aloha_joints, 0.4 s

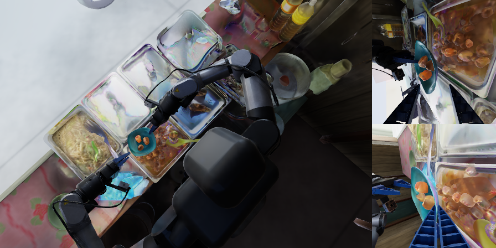R joints -77 -60 83 -101 40 -28 106, 350 55 171, -2 85 -52, 3 -52 -85, 3. L joints -19 72 -12 -93 -51 -76 84, 344 213 196, 2 -84 -54, -1 54 -84, 49. Camera 147 15 1049, 12 -12 -98, -72 -70 0
[-0.334, 1.261, -0.218, -1.628, -0.884, -1.329, 1.468, 0.49, -1.339, -1.048, 1.454, -1.770, 0.702, -0.483, 1.853, 0.03]

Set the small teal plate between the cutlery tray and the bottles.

[-0.333, 1.290, -0.197, -1.576, -0.852, -1.382, 1.493, 0.59, -1.339, -1.048, 1.454, -1.769, 0.702, -0.485, 1.853, 0.00]
